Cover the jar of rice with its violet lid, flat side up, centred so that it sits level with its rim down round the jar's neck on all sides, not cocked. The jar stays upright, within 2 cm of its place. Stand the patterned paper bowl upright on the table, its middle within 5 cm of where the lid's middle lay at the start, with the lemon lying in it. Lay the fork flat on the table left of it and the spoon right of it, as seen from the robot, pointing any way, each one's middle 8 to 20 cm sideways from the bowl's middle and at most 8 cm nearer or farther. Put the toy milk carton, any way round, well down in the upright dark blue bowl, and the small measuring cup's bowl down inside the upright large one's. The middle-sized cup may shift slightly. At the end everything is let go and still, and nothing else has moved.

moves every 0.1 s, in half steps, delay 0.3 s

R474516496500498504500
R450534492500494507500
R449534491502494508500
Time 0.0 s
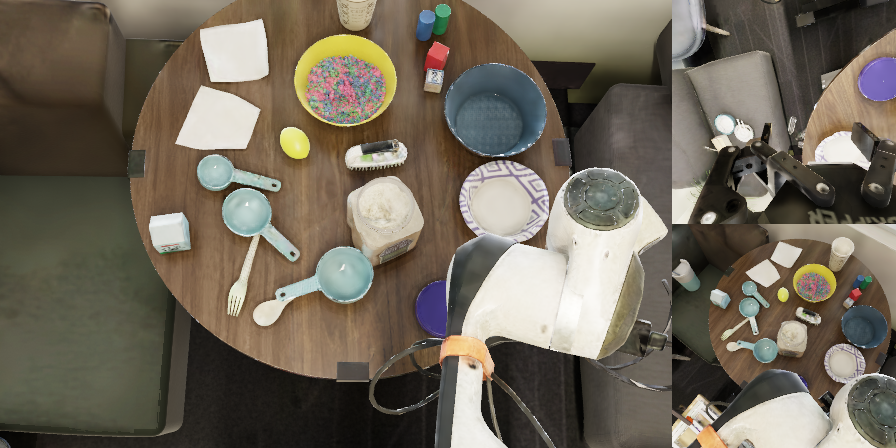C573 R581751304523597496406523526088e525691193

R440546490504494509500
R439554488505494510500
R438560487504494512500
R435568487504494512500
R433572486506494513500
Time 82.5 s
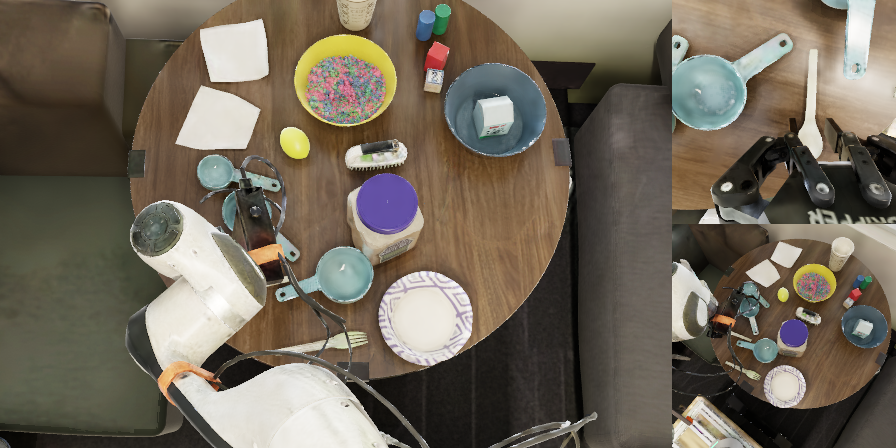C573 R462797318515599506526501403037e517690223

R512474481495496504500
R507476481495496504500
R506478480495496504500
R506478480495496504500
R506478480496496502500
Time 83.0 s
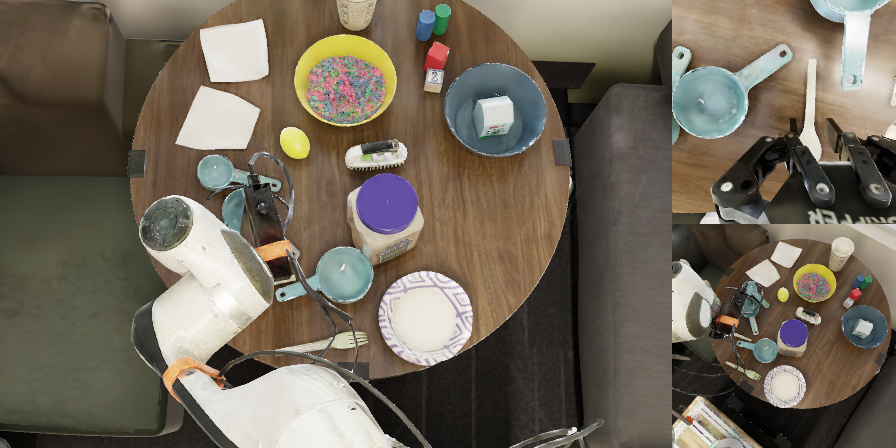C573 R464796319515599505525501403037e518690222

R505480484
R505484489
R502492494
hold
R498504499
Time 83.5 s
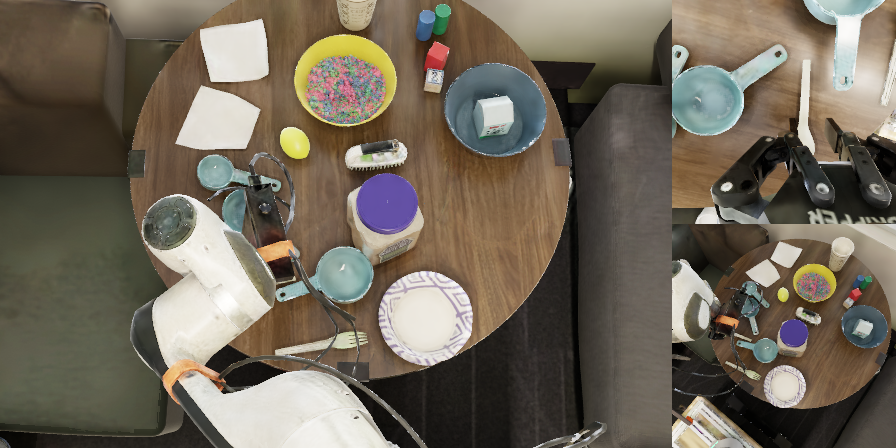C573 R465793317514599504527500404037e518690220

R497506501
R496504502
R495502504
R495502504
R495502504
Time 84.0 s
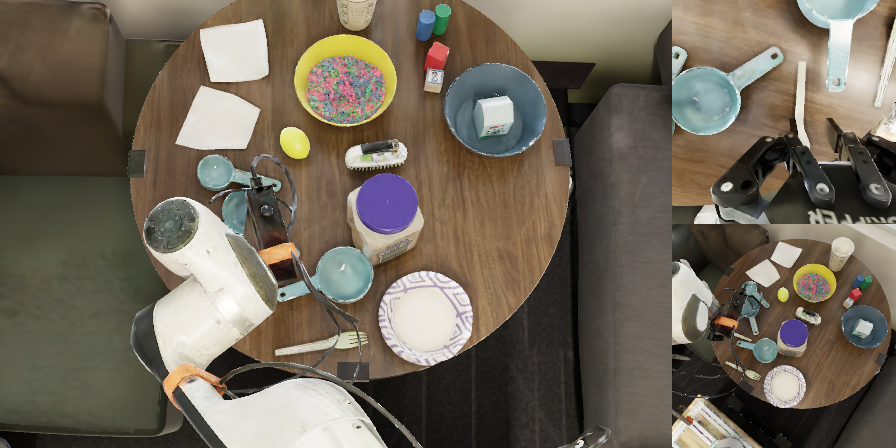C573 R466793316514599504527500404037e518689218

R495502504
R497502505
R497502505
R497500505
R497500505
R497498505
R497498505
R498498503
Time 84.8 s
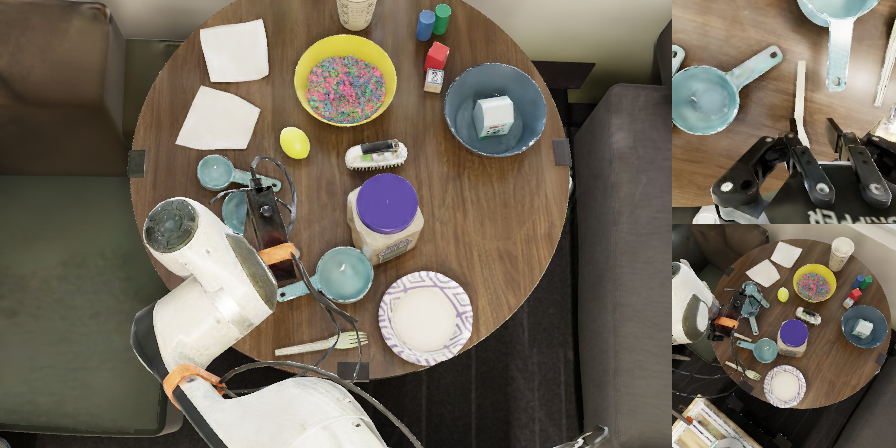C573 R465793316514599503527499404037e518689218

hold
hold
hold
R502506501501502503500
R501512503
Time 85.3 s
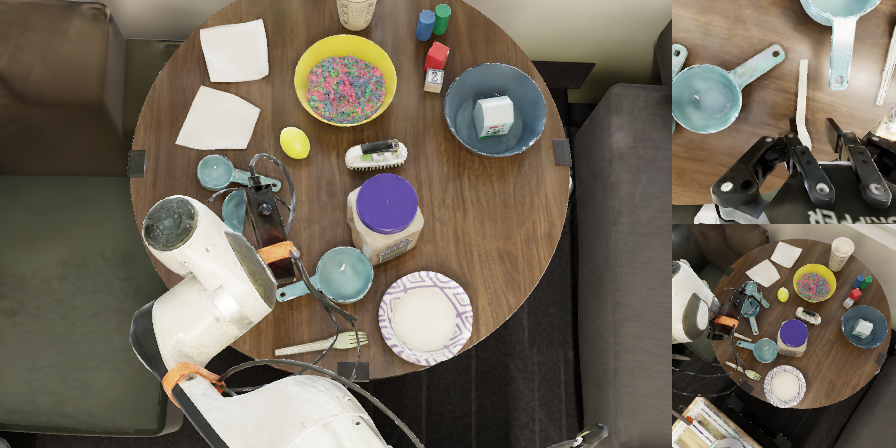C573 R465793316514599503527499404037e518689219

R501518503
R502524501
R502526501500502504500
R503526499
R504526500
R504526498500502504500
R504526498
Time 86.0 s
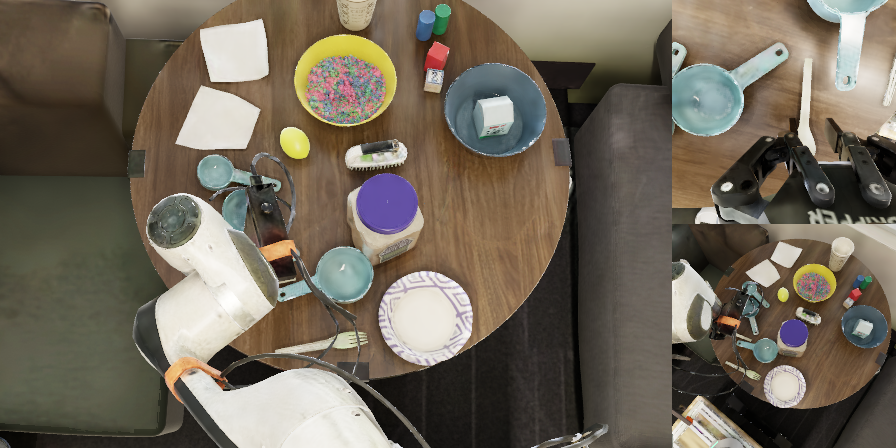C573 R465796318512599503527499404037e518690221

R505522496
R505520496
R505520496
R506522494
R506524494
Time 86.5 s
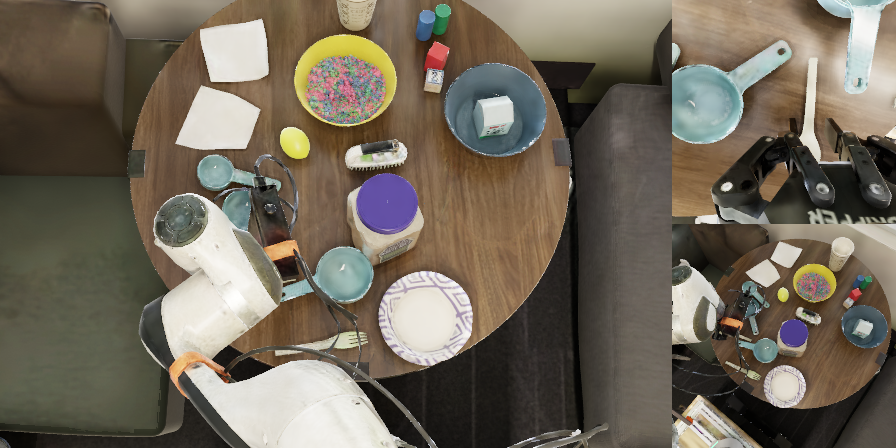C573 R465799318511599502527499404037e518690223

R508522495
R508522495
R509522496
R509520496
R509518496
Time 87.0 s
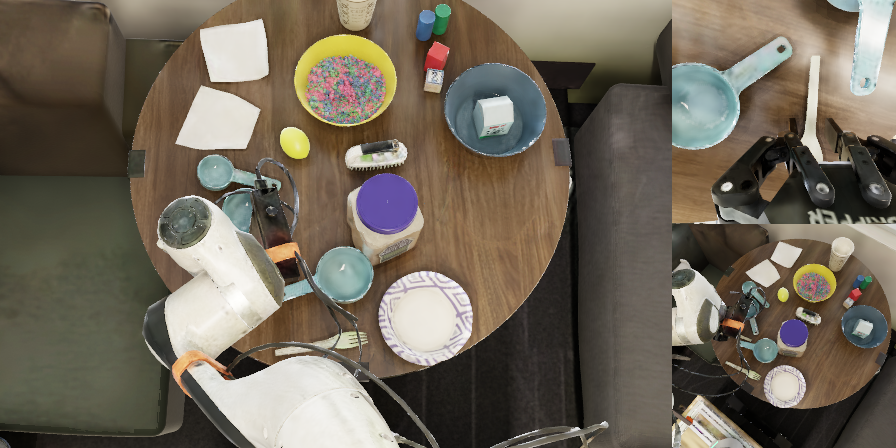C573 R465802318511599502527499404037e518690224

R508516498
R508514498
R508514498
R509514496
R509514496
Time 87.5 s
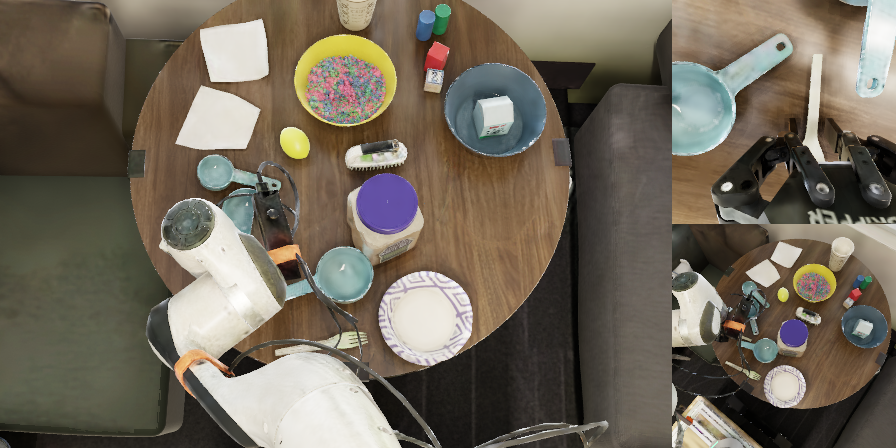C573 R464805318510599501527499404037e518690225

R500500500500500500500
hold
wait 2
R500500500500500500463
R500500500500500500463
R501500498500500500466
